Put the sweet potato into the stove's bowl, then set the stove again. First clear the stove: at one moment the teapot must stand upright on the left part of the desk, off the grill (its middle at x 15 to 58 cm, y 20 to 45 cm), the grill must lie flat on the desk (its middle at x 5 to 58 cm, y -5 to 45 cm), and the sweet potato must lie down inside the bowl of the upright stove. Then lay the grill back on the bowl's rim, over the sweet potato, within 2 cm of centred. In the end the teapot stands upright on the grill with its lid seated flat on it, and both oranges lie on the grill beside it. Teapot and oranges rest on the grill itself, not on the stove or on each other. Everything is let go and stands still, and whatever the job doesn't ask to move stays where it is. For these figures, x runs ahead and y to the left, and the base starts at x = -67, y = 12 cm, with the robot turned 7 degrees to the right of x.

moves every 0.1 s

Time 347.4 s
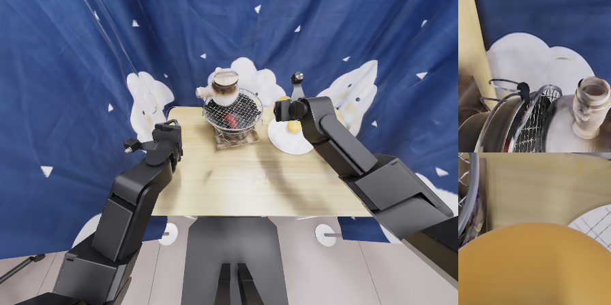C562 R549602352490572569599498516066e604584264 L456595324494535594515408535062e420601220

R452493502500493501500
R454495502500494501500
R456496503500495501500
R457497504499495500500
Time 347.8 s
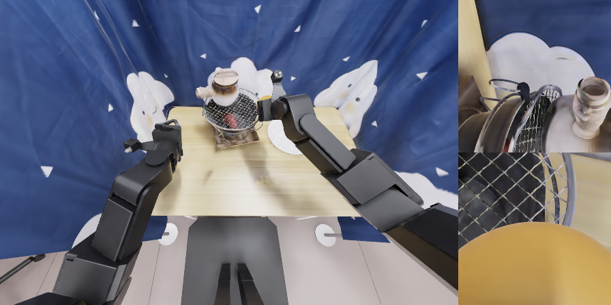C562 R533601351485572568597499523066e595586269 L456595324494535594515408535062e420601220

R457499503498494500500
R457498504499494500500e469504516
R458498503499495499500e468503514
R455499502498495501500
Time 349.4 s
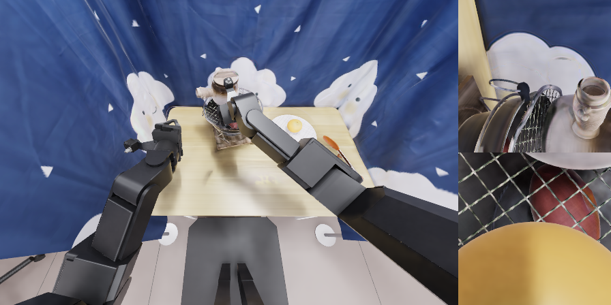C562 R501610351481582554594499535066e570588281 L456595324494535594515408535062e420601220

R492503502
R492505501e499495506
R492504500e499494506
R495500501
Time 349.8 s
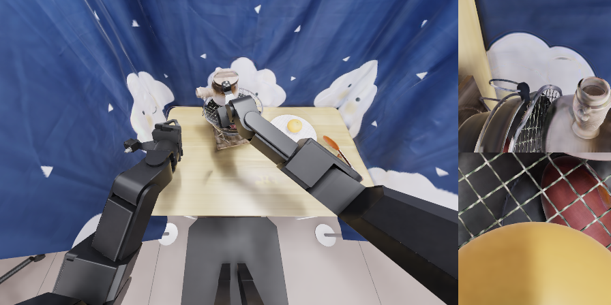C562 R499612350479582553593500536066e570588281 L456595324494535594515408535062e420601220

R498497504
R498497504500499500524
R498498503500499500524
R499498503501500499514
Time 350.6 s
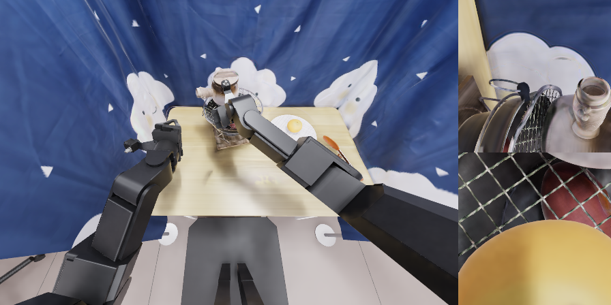C562 R498612351480582553593500537089e570587282 L456595324494535594515408535062e420601220

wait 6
R502486494503500502500
R504472487506500503500
R512460480510500505500
R518456477511501506500
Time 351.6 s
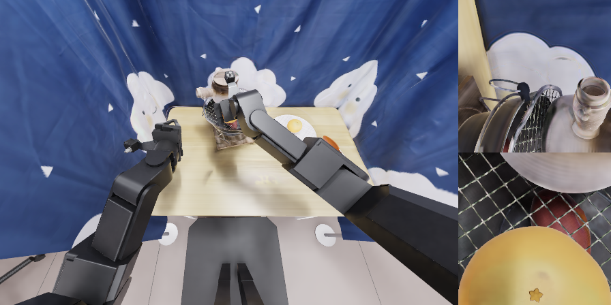C562 R501602350478576561594499535089e573586282 L456595324494535594515408535062e420601220

R535474482506503504500
R547488492503504502500
R558497500501506501500
R559500500500506501500
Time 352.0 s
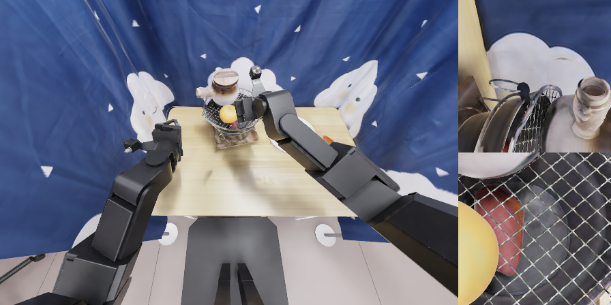C562 R520595347481572567596499529089e589586275 L456595324494535594515408535062e420601220

R556500500500506501500
R555499500500506501500
R556499500501506501505
R556500500501506501505
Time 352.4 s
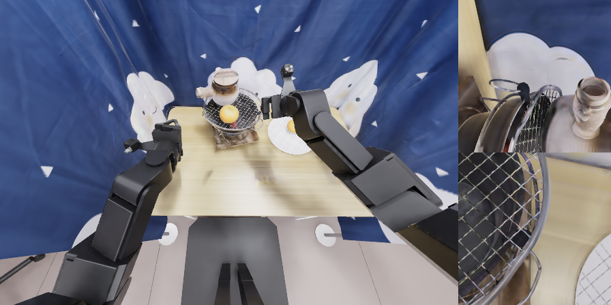C562 R542595349486571569598499521092e603583267 L456595324494535594515408535062e420601220

R556503500499506501500
R556505501499507500500
R555514503497508499500
R553526503493507500500
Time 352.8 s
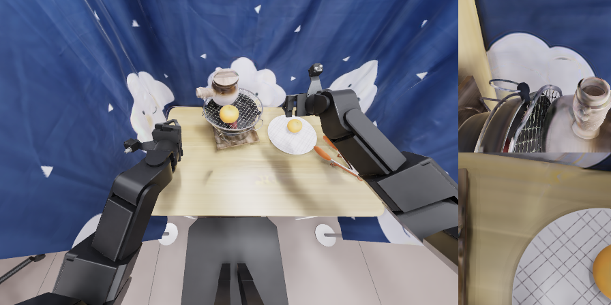C562 R562597352490571569599500514093e614579260 L456595324494535594515408535062e420601220

R548537503490508500500
R547543503489509498500
R538549503488507499500
R536552503487507499500e495505499
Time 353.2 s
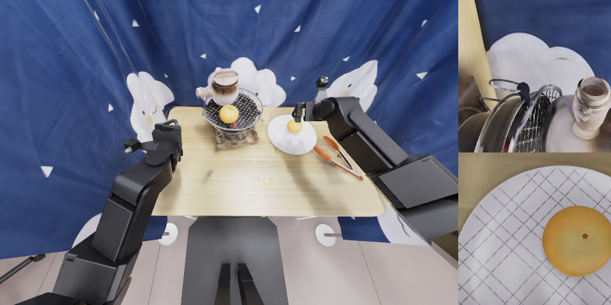C562 R575610354496579561600500507093e616577258 L456595324494535594515408535062e420601220

R531542502489507500500e494505500
R521532502492506501500
R508517500495503501500
R502508498498502501500
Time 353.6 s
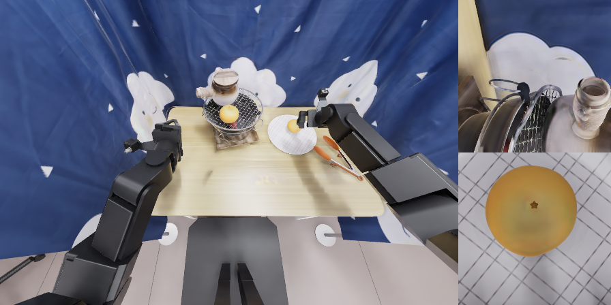C562 R586624355502586552600498499093e615578258 L456595324494535594515408535062e420601220

R496500500
R495500500
R495499500
R496499499
R498499499
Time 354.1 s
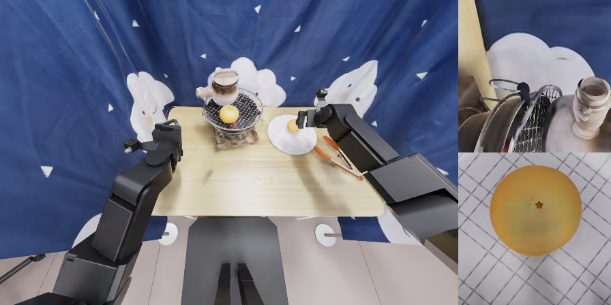C562 R585624355502586552600499499093e614579259 L456595324494535594515408535062e420601220

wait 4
R499511507
R500522514
R502534516
R505533518
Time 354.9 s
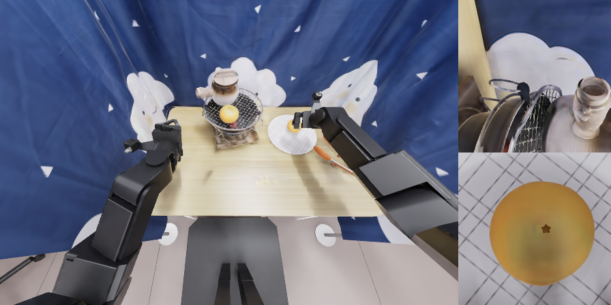C562 R584632360500584554600500499093e610581262 L456595324494535594515408535062e420601220

R504531515497501500500
R504532514
R504533517
R505532516
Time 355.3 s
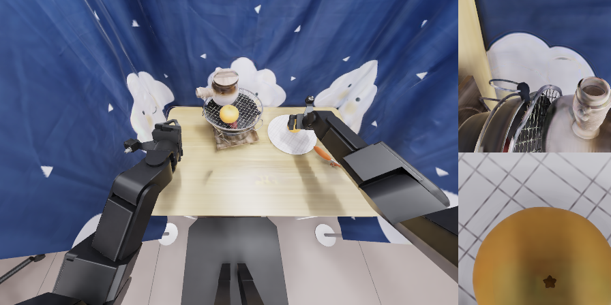C562 R584642367499584553600501499093e604581269 L456595324494535594515408535062e420601220

R504530513
R506526511
R507524510
R506515504498500498495
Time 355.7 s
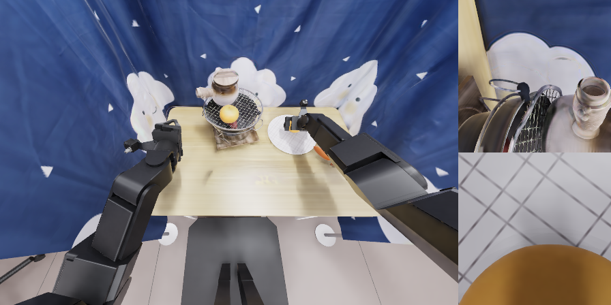C562 R584653373499585553600502499092e597580277 L456595324494535594515408535062e420601220

R506507499498500498495
R505502499499500498492
R505501499499500498492
R503500499500499498492
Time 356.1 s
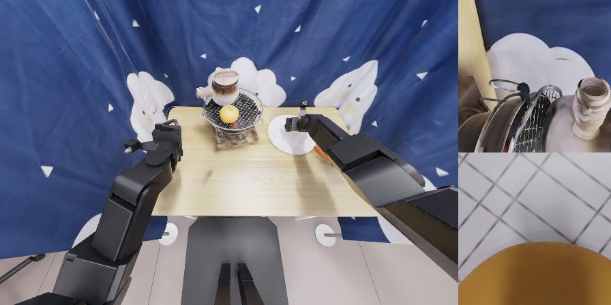C562 R584654372499586552600502498082e596579278 L456595324494535594515408535062e420601220

R502499500500499499492
R503499500500499499492
R503498500500500499492
R502498500500500499492
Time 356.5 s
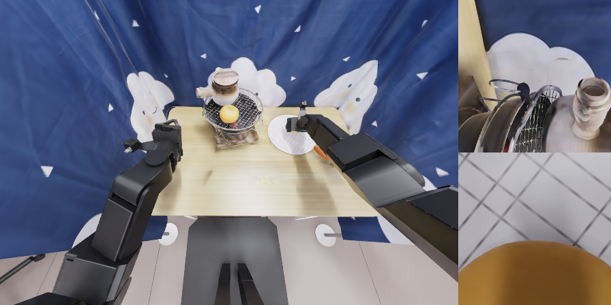C562 R584654372500586552600501499069e596579278 L456595324494535594515408535062e420601220

R501498501500500500492
R501498500500500500492
R502498501500500500492
R502498501500500500495
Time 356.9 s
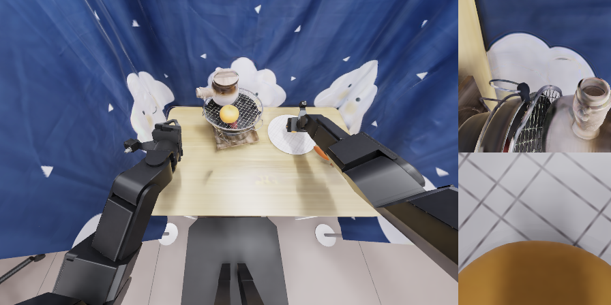C562 R584654372500586552600501499066e596579278 L456595324494535594515408535062e420601220

R502498500500500500495
R502485500502500500506
R502471500503500500500
R499463502506499500500
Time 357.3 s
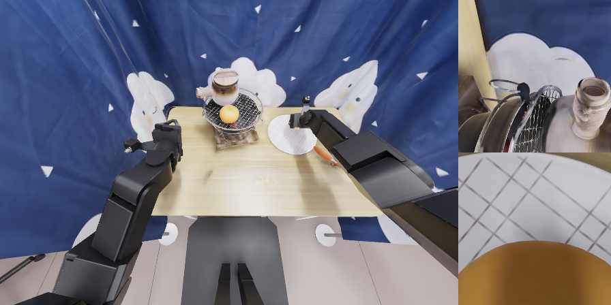C562 R586646374501584554600499499066e599578277 L456595324494535594515408535062e420601220

R495469500506499501500
R493484497503499502500
R495494498
R499499498
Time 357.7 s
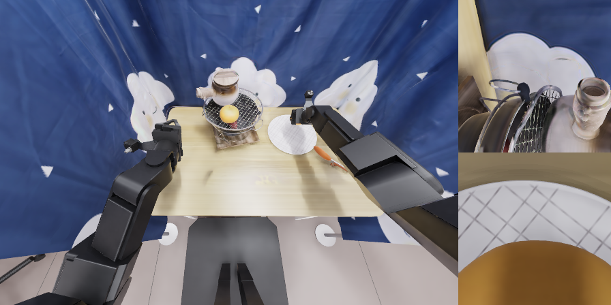C562 R585640374500582557600500500066e602578274 L456595324494535594515408535062e420601220

R500501497
R500501497
R500501497
R499501497
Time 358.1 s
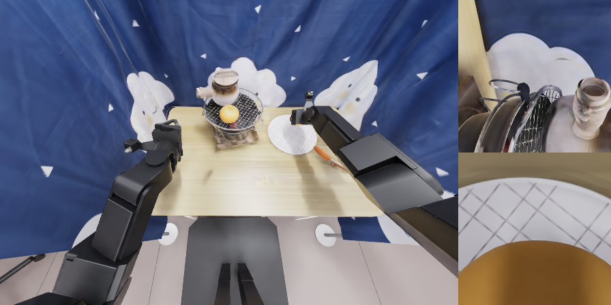C562 R585641374500582557600500500066e602579274 L456595324494535594515408535062e420601220

hold
hold
hold
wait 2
R496484500502499500500
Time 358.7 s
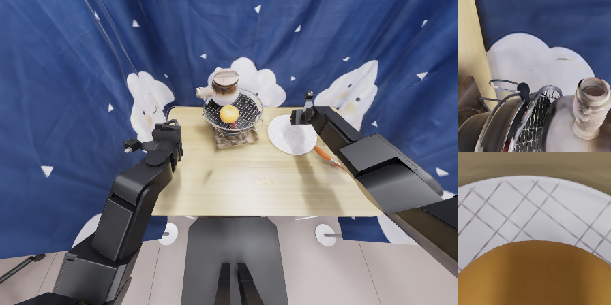C562 R584640373500582557600500499066e603579273 L456595324494535594515408535062e420601220

R491469500504497500500
R484450503508494500500
R480440504509494500500
R475437504510493500500
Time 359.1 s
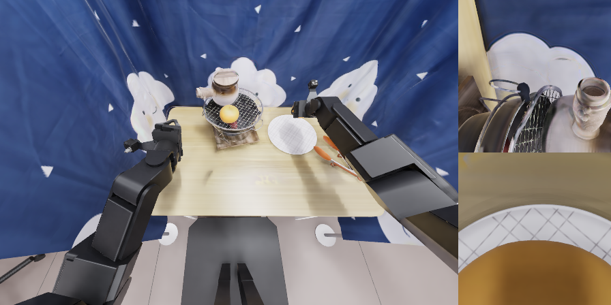C562 R579623373497578562600501505066e607578270 L456595324494535594515408535062e420601220

R472438504510492500500
R464446501508491500500
R457451501507491499500
R454467500504491499500e486503510
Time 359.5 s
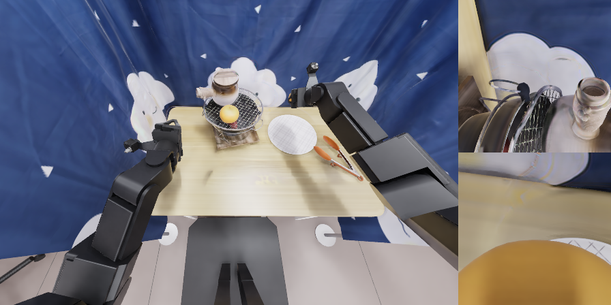C562 R570608371492574567599499513066e608577270 L456595324494535594515408535062e420601220

R452477503503491500500e482504513
R450484502502492502500
R469486503502495500500
R469489503501495500500
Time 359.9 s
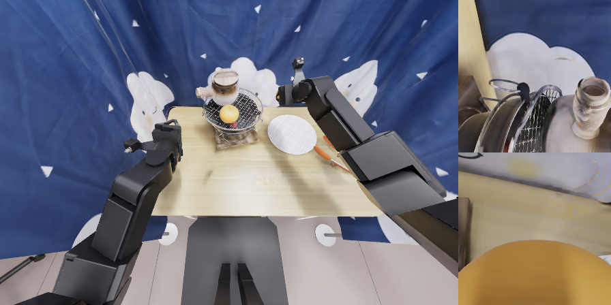C562 R555603371486573566598499522066e602579273 L456595324494535594515408535062e420601220

R463493501500494500500
R452493501501492500500
R463493501501494500500
R466492501500495500500
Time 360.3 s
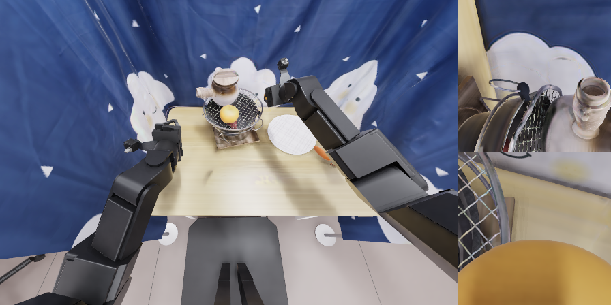C562 R543603369481574564596500528066e597580277 L456595324494535594515408535062e420601220

R463492501500494499500
R454492501501492500500
R464494501501494500500
R470500501498496499500
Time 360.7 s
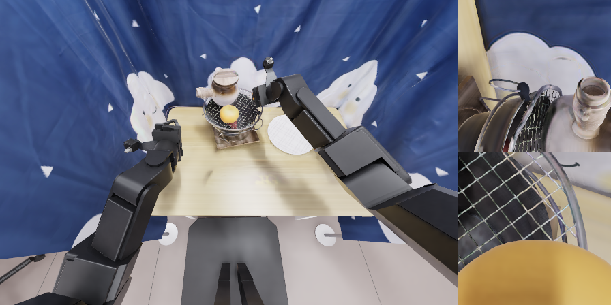C562 R530602368476575562594501535066e591581280 L456595324494535594515408535062e420601220

R472503502496496497500
R468503503496495498500
R474501503498496499500
R487506503497498498500e487499506
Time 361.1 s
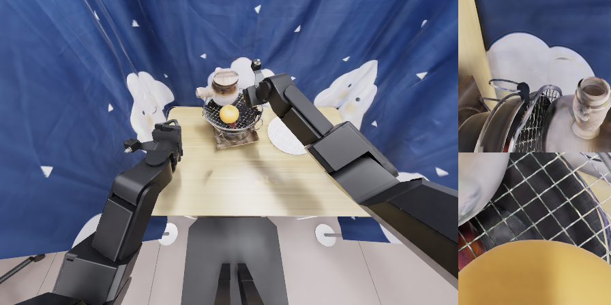C562 R522605368475578557592500539066e585581283 L456595324494535594515408535062e420601220

R495510503496499497500
R495510503496500498500
R496507503497500498500
R495505503497499498500
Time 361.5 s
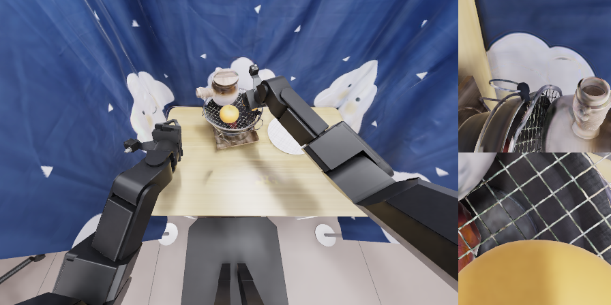C562 R522610367478582552592500539066e584581284 L456595324494535594515408535062e420601220

R494503504
R494502504
R494504503
R493503502
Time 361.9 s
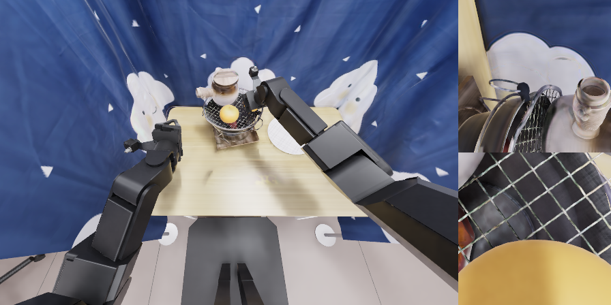C562 R523611368479583552592500538066e583581284 L456595324494535594515408535062e420601220

R493502501
R492501500
R492500500500499500524
R493501500500499500524
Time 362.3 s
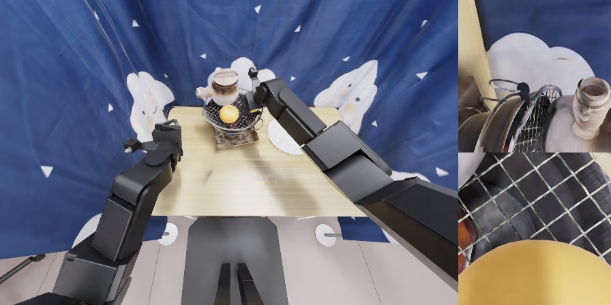C562 R522612368479583552592500539075e583581284 L456595324494535594515408535062e420601220

R494500501500499500514
hold
R500498501
R500496501
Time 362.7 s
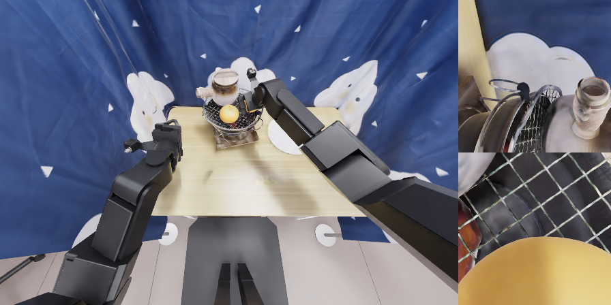C562 R521613368478583551592500539089e582581284 L456595324494535594515408535062e420601220

R500497501
R500497501
R500498500
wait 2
R503484493504500502500
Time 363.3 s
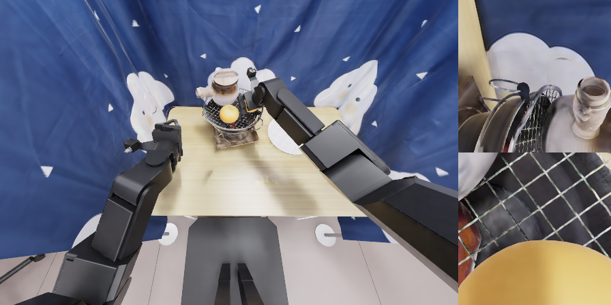C562 R521611368478582552592500539089e583581284 L456595324494535594515408535062e420601220

R506470486507500503500
R514459473511501504500
R521463462511504504500
R525476451509506504500
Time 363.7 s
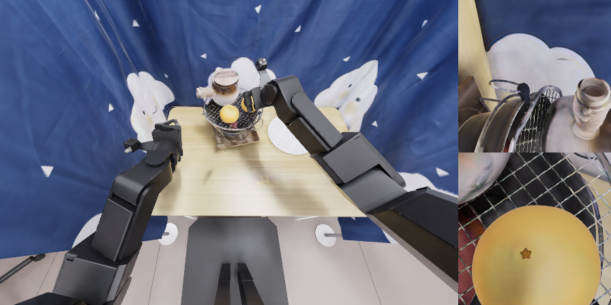C562 R524599361477575562593498537089e589583278 L456595324494535594515408535062e420601220

R525484447508507503500
R527493444507508502500
R528494444506509503500
R528494445506509503500
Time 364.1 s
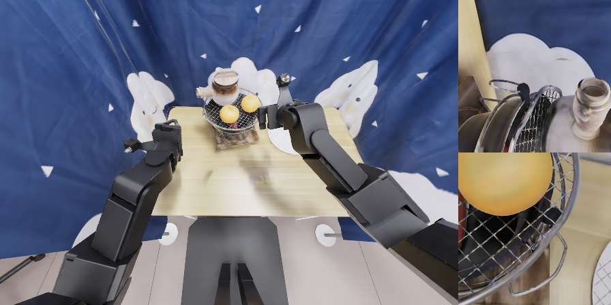C562 R535595341483567572597498525089e598590260 L456595324494535594515408535062e420601220

R527493447506509502500
R521495458504507502500
R515495470503504502500
R511495486502503500500
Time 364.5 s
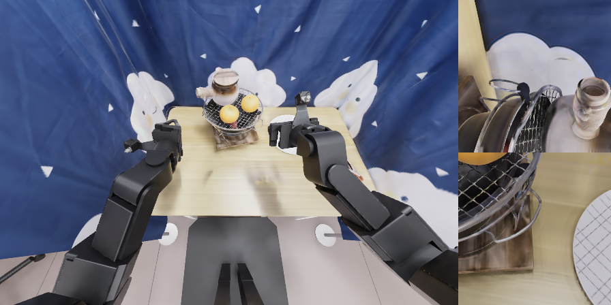C562 R543594324488562577599499515089e603593244 L456595324494535594515408535062e420601220

R508497493e501501489
R506498498e499501493
R504499497
R501500497
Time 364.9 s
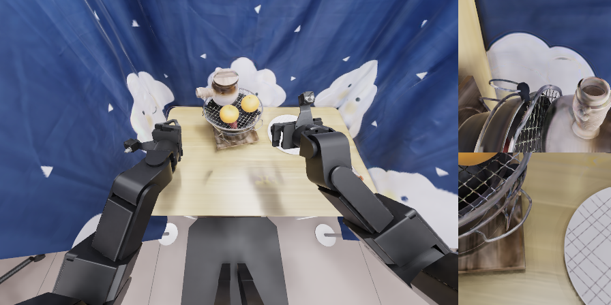C562 R544593324490562578599498514089e604593243 L456595324494535594515408535062e420601220

R501500497
R502500498
R501499499
hold
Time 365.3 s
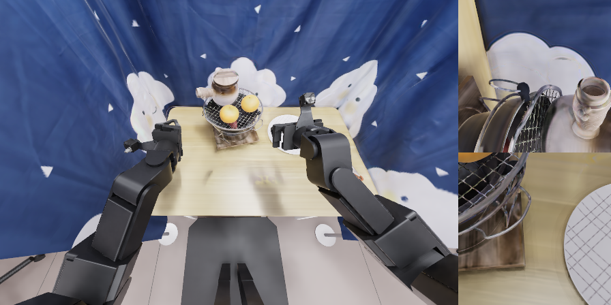C562 R545593323490562578599499514089e604593242 L456595324494535594515408535062e420601220

hold
hold
hold
hold
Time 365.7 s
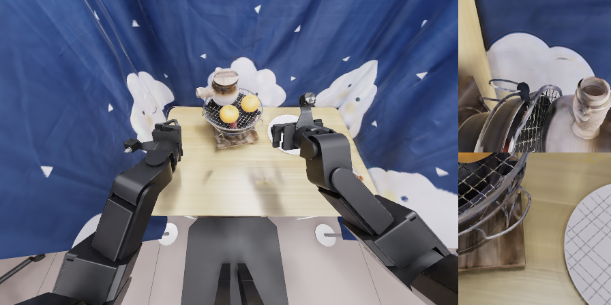C562 R545593323490562578599499513089e604593242 L456595324494535594515408535062e420601220

hold
hold
hold
hold
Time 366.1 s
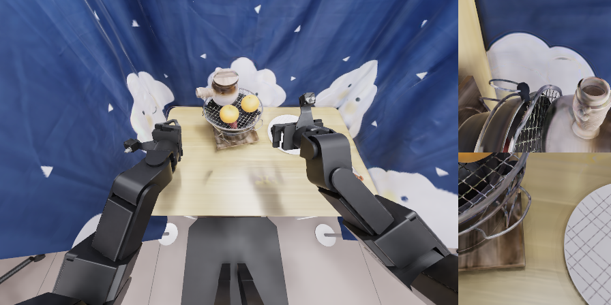C562 R545593323490562578599499513089e604593242 L456595324494535594515408535062e420601220

hold
hold
hold
hold
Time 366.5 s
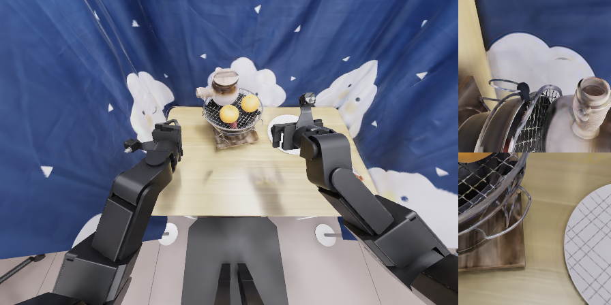C562 R545593323490562578599499513089e604593242 L456595324494535594515408535062e420601220

done
